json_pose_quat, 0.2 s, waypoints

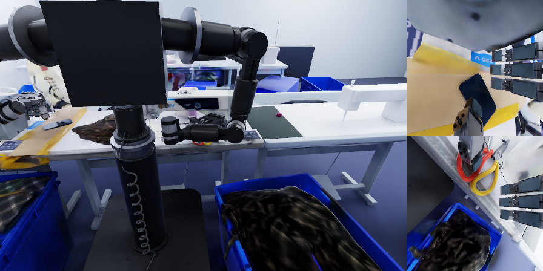R 211 -312 21, 4 1 -100, -6 100 1, 78, tips -110 -53 139, -133 -142 138, -108 -162 138, -83 -179 130. L 473 623 76, 3 0 -100, 72 69 2, 49, tips -110 62 134, -112 118 134, -87 136 134, -65 157 127. Camera -812 -185 621, 87 -10 -49, -11 -99 0
{"right": {"position": [0.211, -0.312, 0.021], "rotation": [0.020, -0.030, 0.999, 0.005], "gripper": 0.078, "thumb": [-0.110, -0.053, 0.139], "index": [-0.133, -0.142, 0.138], "middle": [-0.108, -0.162, 0.138], "ring": [-0.083, -0.179, 0.130]}, "left": {"position": [0.473, 0.623, 0.076], "rotation": [0.015, 0.392, 0.920, 0.006], "gripper": 0.049, "thumb": [-0.110, 0.062, 0.134], "index": [-0.112, 0.118, 0.134], "middle": [-0.087, 0.136, 0.134], "ring": [-0.065, 0.157, 0.127]}}

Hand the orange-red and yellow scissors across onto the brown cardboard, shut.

{"right": {"position": [0.211, -0.313, 0.018], "rotation": [0.018, -0.034, 0.999, 0.004], "gripper": 0.077, "index": [-0.133, -0.141, 0.138]}, "left": {"position": [0.469, 0.621, 0.071], "rotation": [0.013, 0.392, 0.920, 0.004], "gripper": 0.048}}
